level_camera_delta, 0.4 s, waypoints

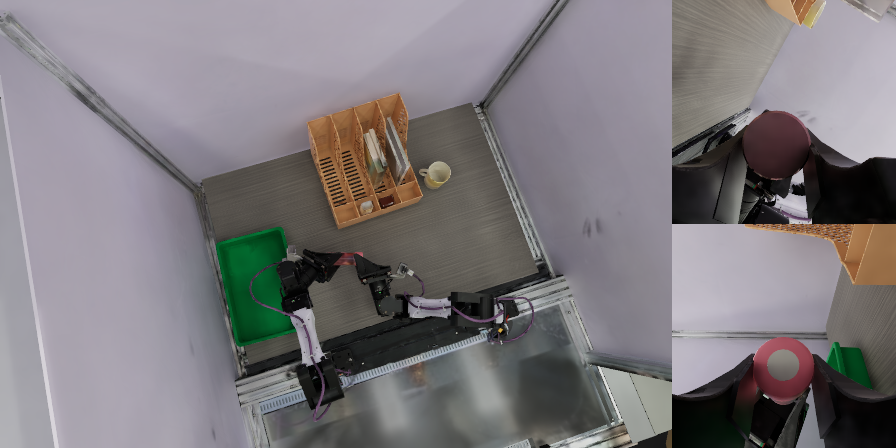R 79 1352 168, -28 -1 96, 2 100 2, 44. L 8 1352 165, 59 41 69, -1 -86 52, 40. Camera 1534, 0 98 20, 100 0 0

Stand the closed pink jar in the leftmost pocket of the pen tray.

R500499500500500500456 L500500500500500500536
